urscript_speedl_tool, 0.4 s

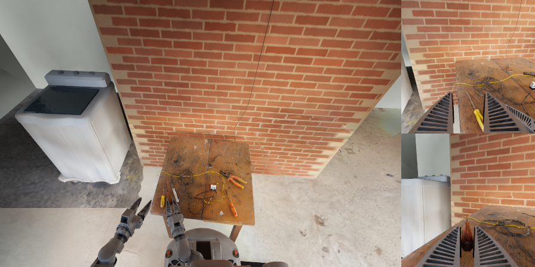R -178 1231 595, -33 4 94, 94 0 33, 23. L -301 1090 518, 24 34 91, 97 0 -25, 54. Camera 1293, 1 71 70, 100 -2 0

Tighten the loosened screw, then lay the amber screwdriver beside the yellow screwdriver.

speedl(in_tool([-0.057, 0.001, 0.002, 0.00, 0.00, 0.00]), a=5) # right
rq_move(213) # right
speedl(in_tool([0.000, 0.000, 0.000, 0.00, 0.00, 0.00]), a=5) # left
rq_move(139) # left
